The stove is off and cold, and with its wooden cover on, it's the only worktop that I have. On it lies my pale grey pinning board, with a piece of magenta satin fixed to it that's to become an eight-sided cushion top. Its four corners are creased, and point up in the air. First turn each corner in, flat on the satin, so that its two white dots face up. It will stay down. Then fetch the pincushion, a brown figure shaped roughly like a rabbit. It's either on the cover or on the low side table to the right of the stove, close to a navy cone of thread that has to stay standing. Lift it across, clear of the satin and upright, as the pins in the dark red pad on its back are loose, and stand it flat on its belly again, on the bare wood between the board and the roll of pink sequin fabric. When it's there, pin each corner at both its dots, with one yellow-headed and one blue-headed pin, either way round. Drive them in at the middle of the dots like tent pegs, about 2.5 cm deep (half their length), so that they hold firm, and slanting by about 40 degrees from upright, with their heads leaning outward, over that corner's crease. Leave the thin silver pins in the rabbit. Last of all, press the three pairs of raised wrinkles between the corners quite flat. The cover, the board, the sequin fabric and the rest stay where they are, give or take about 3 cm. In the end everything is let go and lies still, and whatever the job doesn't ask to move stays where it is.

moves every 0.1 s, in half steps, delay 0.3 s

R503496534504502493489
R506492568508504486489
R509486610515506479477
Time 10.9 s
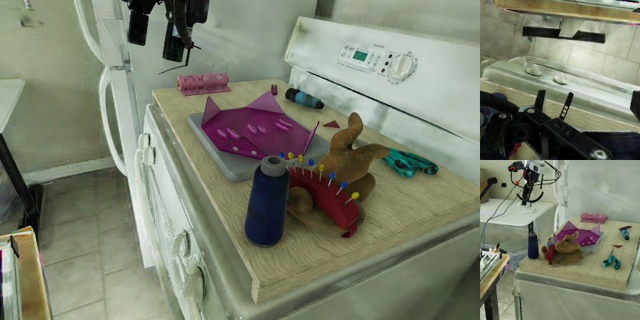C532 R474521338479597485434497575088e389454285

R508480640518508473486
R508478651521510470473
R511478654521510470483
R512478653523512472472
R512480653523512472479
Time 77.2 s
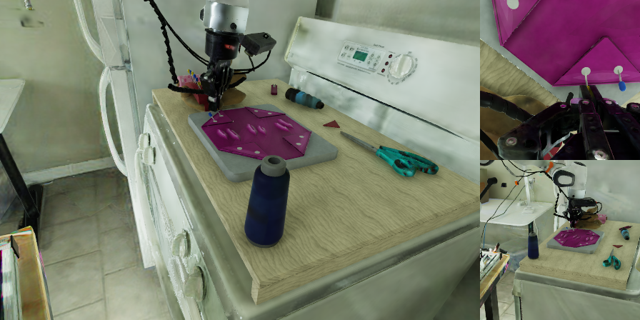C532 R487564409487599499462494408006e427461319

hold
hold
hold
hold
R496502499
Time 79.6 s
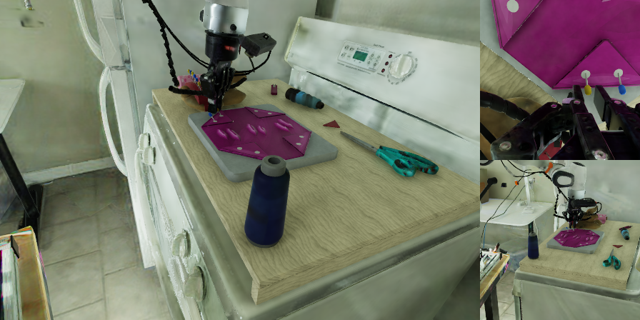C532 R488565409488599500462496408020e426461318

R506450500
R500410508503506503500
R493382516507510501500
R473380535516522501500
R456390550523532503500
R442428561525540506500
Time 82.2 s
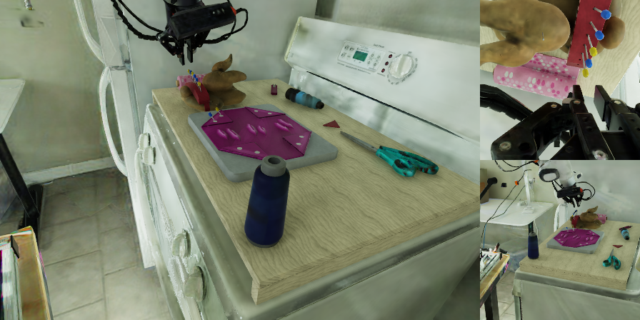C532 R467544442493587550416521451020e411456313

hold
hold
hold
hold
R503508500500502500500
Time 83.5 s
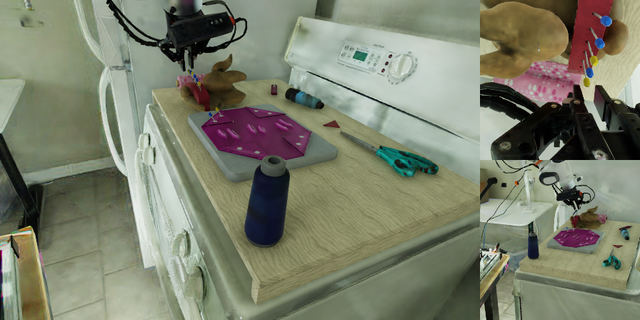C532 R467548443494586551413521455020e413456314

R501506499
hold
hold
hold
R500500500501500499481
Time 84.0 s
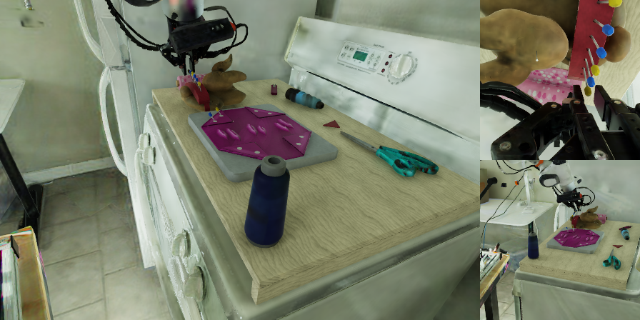C532 R468551443495586550413521455020e414457315

R500500500501500499481
R501500499501500499483
R500500497500498500493
R500500497500498500495
R500500497500498500495
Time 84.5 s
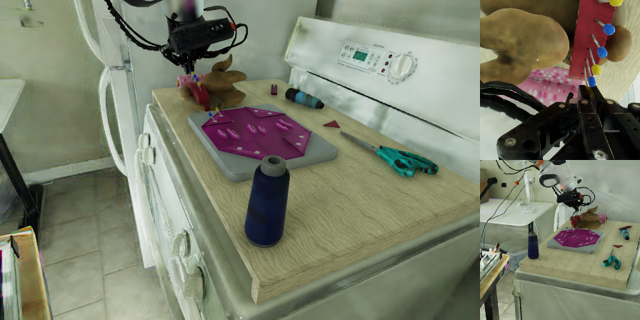C532 R468551443495586551413521456007e414457315

R499500499500498500495
hold
hold
hold
hold
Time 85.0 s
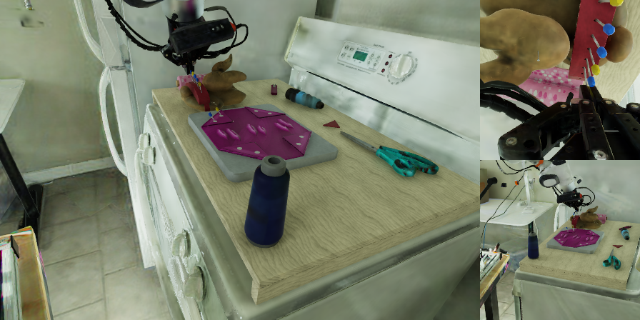C532 R468551443495586551413521455006e414457315

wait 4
R496490499
R492480500
R489468500
R486460500
R482438501
R477420503
R500410500493512504495
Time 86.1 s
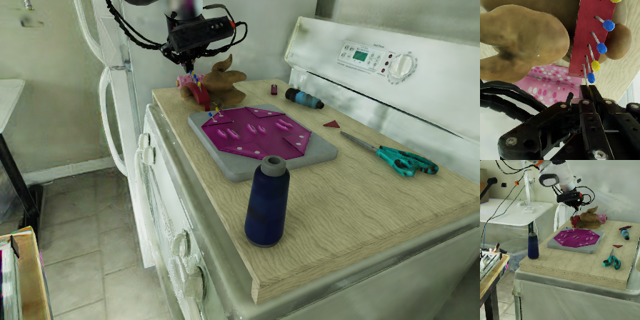C532 R467550443495586551413522455006e413456315

R527408496486522509495
R561434487479532513495
R589460484473540516495
R605484483472546517495
R612498490470548519495
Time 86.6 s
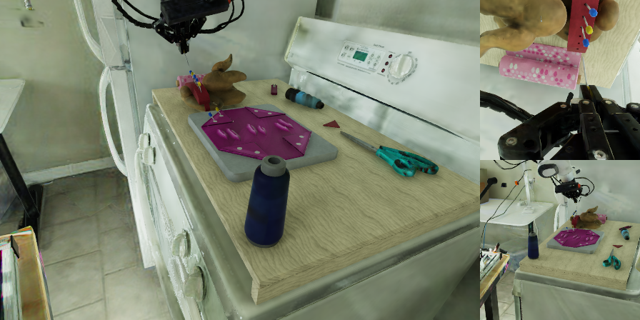C532 R465536442495587549411519458006e409455312

R613506494470548519495
R613506497469548517495
R615504498470550516495
R613502500470550513495
R612502498470552510495
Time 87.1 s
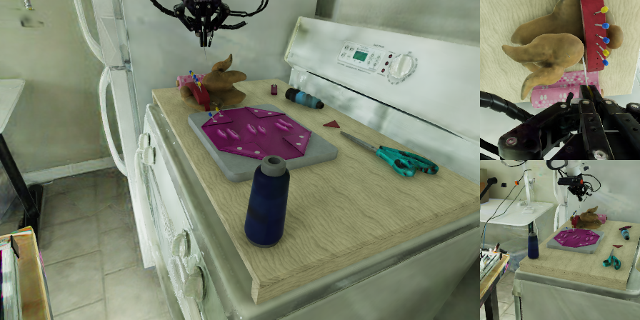C532 R480532437497593535402504480006e416457315

R610504500470552510495
R612514498470552507495
R615524498469552506495
R612552498473548504495
R609576501476542502495
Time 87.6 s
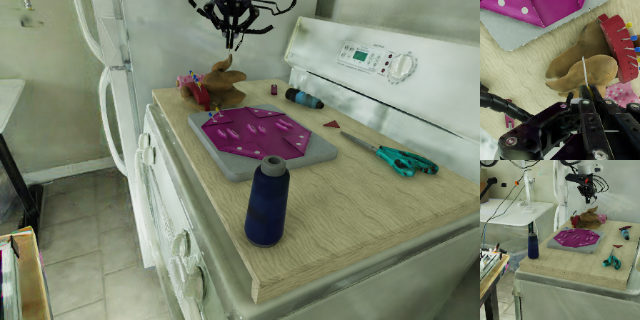C532 R495532433497598521400495505006e428462322

R595594501483534500495
R582602500484526499495
R558592493489518497495
R542578489491514494495
R530556487496512493495
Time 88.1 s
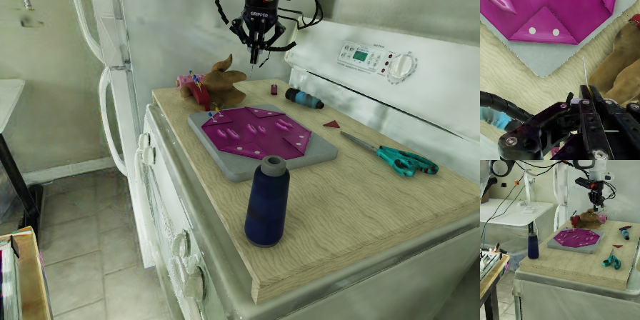C532 R512542431495600507405493531006e440474332

R521542484497510492495
R514534480497508492495
R511530477496508493495
R511520477496508493495
R513512479497508494495
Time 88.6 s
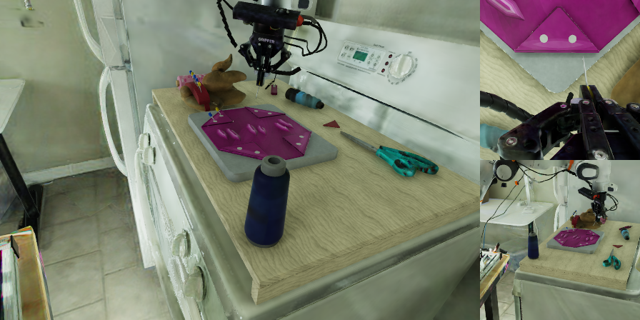C532 R516554430494600504406493535006e444478335

R515506482499508493495
R514504483499508493495
R515504484499508493495
R514506486499508493495
R513506487497506494495
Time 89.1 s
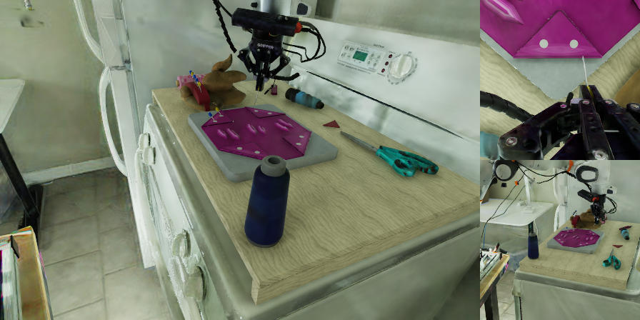C532 R516557429494600504407493535006e443477334

R507504490
R504502496
hold
hold
hold
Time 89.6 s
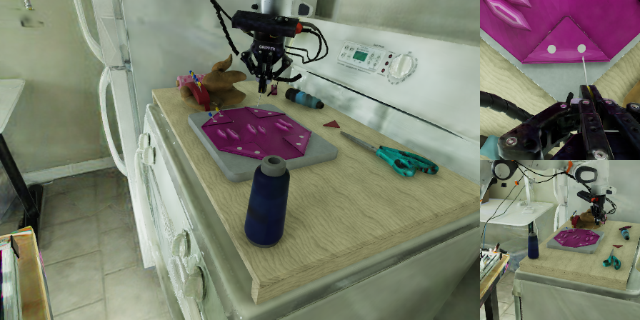C532 R517558427497600503408496538006e443477333

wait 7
R499504499
R497508497
R496512496
R496514493
R496512493
R497508494
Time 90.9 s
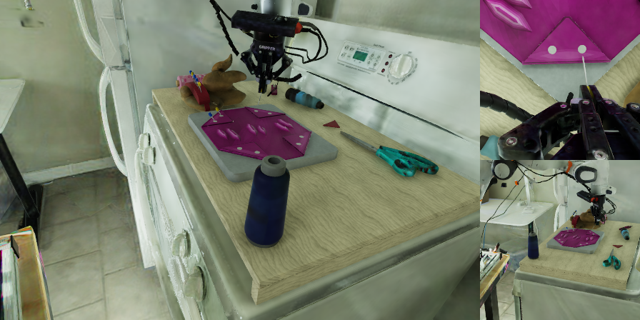C532 R517558427497600503408496538006e443476333

R496502496
R497500497
R497500497
R497500497
R497500497
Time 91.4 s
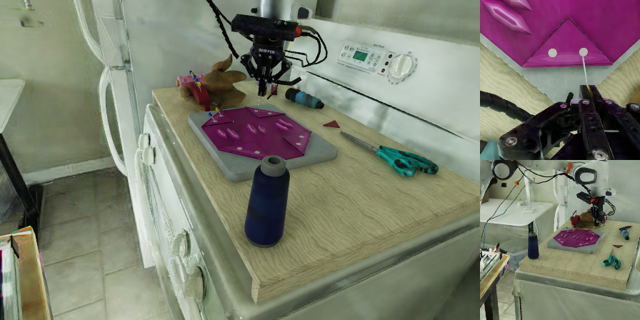C532 R517559426497600503408496538006e443476333

R497500497
hold
hold
hold
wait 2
R500504497
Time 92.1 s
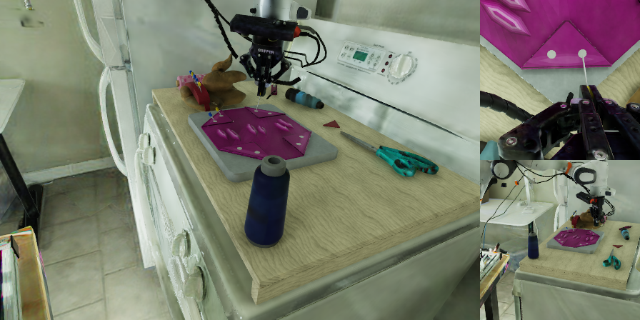C532 R517559426497600503408496538006e443476333

R499506496
R497512492
R496516487
R493518484
R491520483
R490518482
R490520482
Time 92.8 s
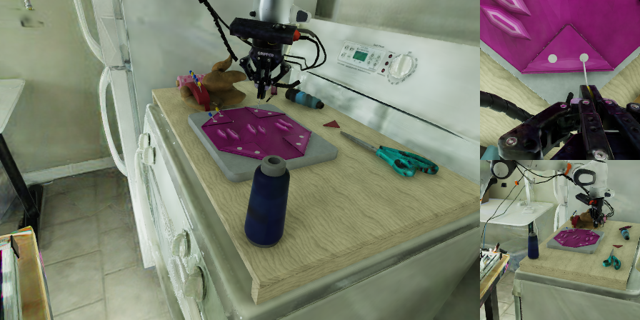C532 R517561425497600503408497538006e442475332

R493514484
R494510489
R496504493
R499502496
hold
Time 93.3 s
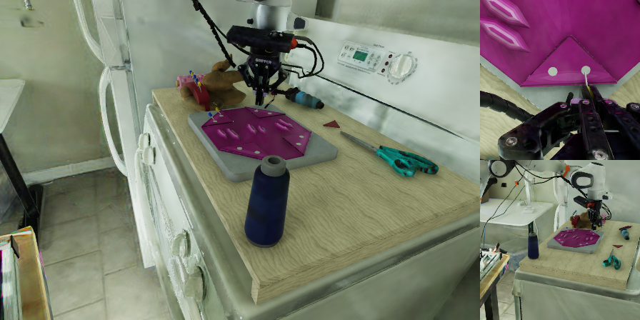C532 R516564422498600503408497539006e441474331

hold
hold
hold
hold
hold
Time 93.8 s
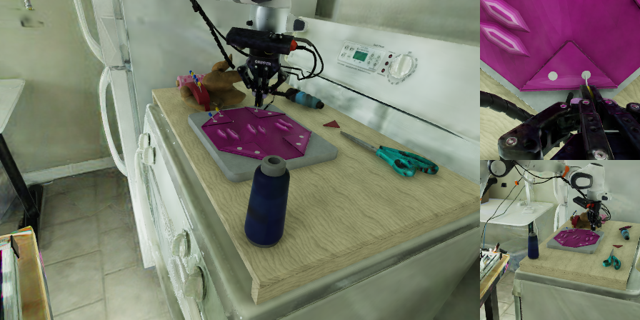C532 R515565421498600503408497538006e441473330

hold
hold
R499498501500500500514
R499498501500500500514
R499498501500500500513
R499500501500500500505
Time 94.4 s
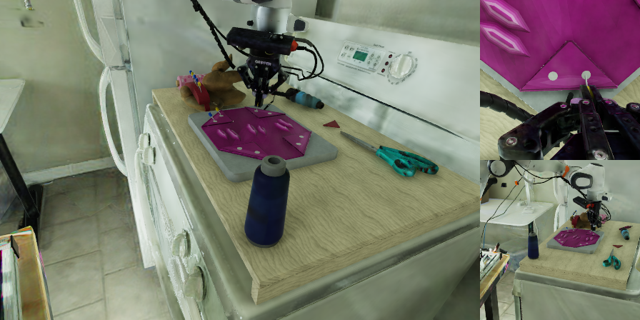C532 R515565421497600503408496538006e441473330

R500500500
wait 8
R500474500
R500448500
R489410503506494500500
R476382507508488500500
R456382513516476501500
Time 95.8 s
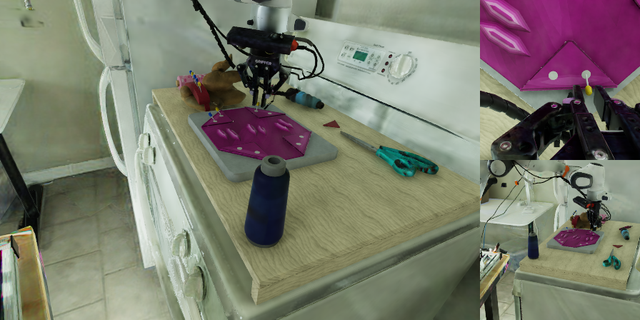C532 R516565421497600503408496538019e441473330

R438394517520468500500
R425428519524462498500
R419460516525460497500
R421486514528460494500
R422502513530460493500
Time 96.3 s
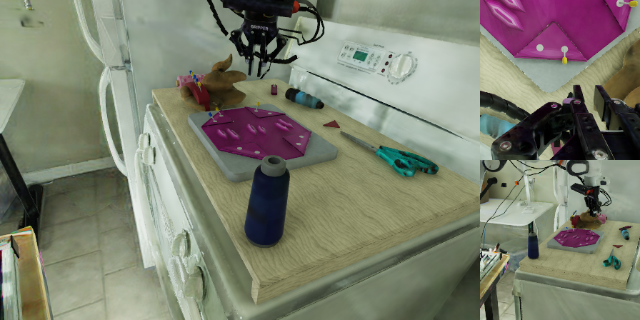C532 R510544425497599513404494526019e435467325

R421506514530460490500
R419506513530460487500
R415502515531462486500
R412500515531462483500
R411498516530462481500
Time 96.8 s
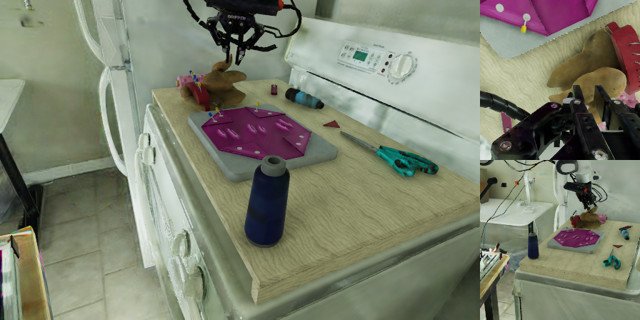C532 R496540430494595530400493499019e425460319

R411496516531464480500
R412496517531464480500
R412494517532464479500
R428502516530466479500
R442510513527470479500
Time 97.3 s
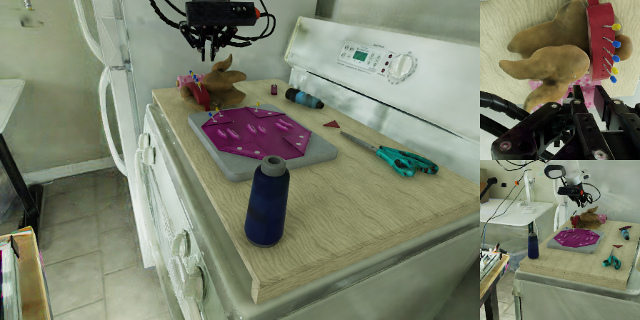C532 R481540435491588546403503477019e416456313

R466522509517480483500
R483530506510488487500
R490522507504494493500
R493512510503496494500
R494502514
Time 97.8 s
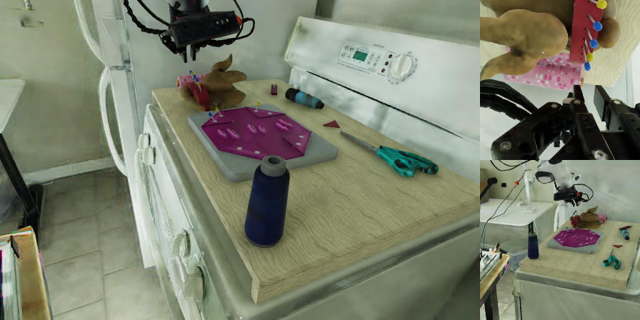C532 R469542438490579560410519460019e408454310

R493498516
R493496516
R492496517
R494498514
R497498511
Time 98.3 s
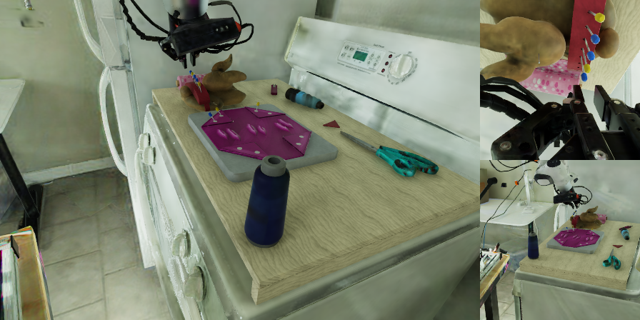C532 R469544437490579561412521458019e408454310

R501500507
R504500504
R506500503
R506500503
R504500504
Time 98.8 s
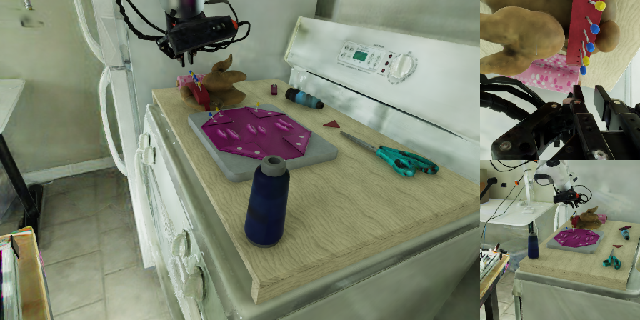C532 R467544438491579561412523458019e408454310

R504498504
R501498504
hold
hold
hold
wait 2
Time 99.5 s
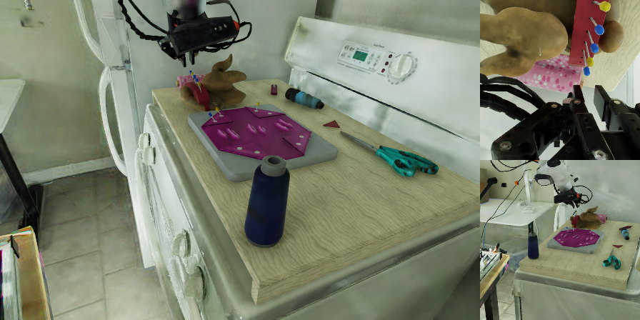C532 R468544439491578561412522458019e409455310

R503510497
R503518497
R504520499
R506522497
R507522499
R504520499
R504520499
R504520499
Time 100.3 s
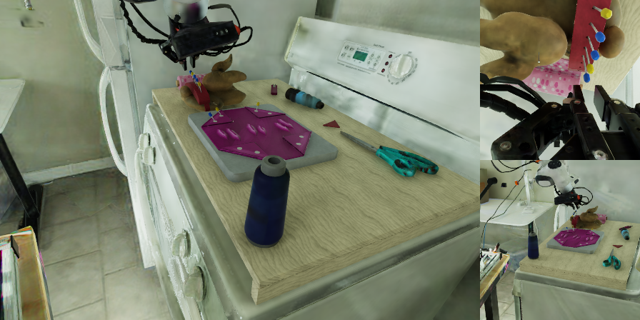C532 R469547439490579561412522457019e410455311

R503514497
R501510499
R500506497
R500502497
hold
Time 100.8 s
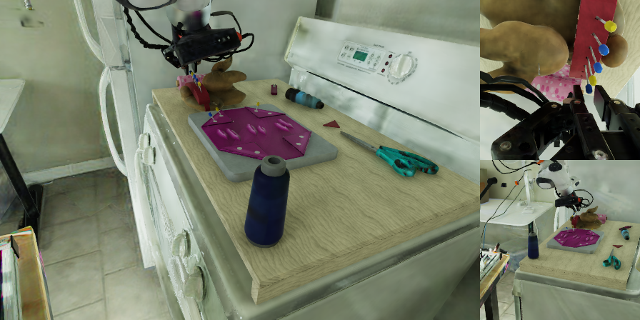C532 R469549439490579561412522457019e411455312

hold
R497502497
R497504497
R496504496
R496504496
R497502497
